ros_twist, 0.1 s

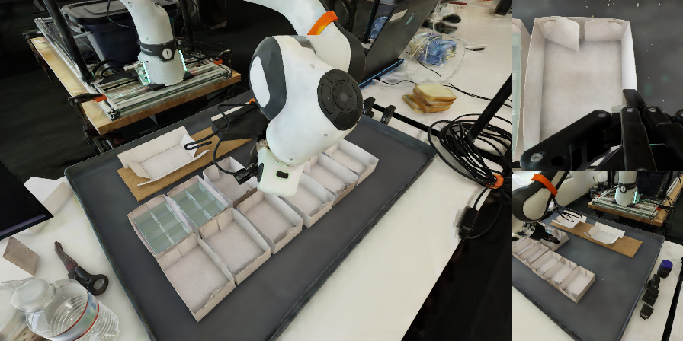R 600 -100 35, -56 3 -83, 1 100 3, 2. Camera 919 -362 469, -52 47 -72, 66 75 1

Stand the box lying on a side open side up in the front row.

twist: {linear: {x: -0.005, y: 0.009, z: 0.003}, angular: {x: -0.12, y: 0.07, z: -0.06}}
gripper: {position: 0.000}
